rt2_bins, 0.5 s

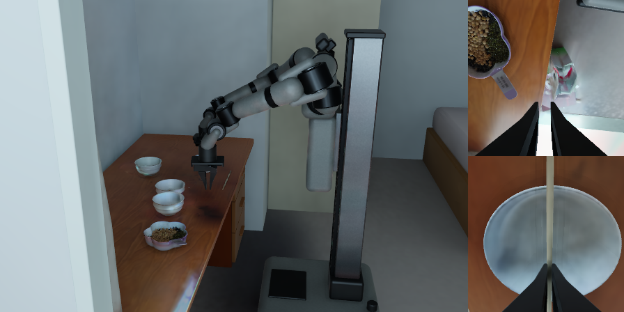R 475 -313 72, -3 0 -100, 100 -4 -3, 4. L 344 346 209, 0 0 -100, -99 -14 0, 10. Camera 70 1790 845, 12 -93 -34, -99 -13 0

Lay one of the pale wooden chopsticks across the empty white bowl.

0 129 129 135 128 128 128 255 128 128 128 128 128 128 223
